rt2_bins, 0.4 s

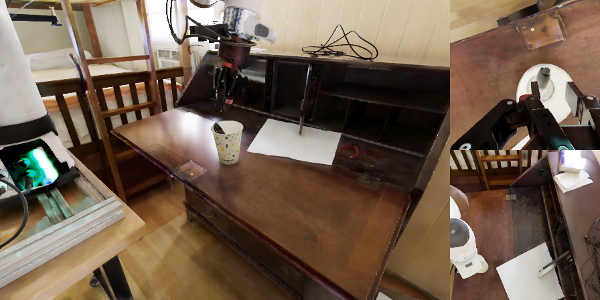R 379 -257 168, -25 10 -96, 36 93 0, 35. Camera -34 -642 344, 65 59 -48, 67 -74 -1

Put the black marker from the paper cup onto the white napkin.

0 120 130 102 129 129 112 154
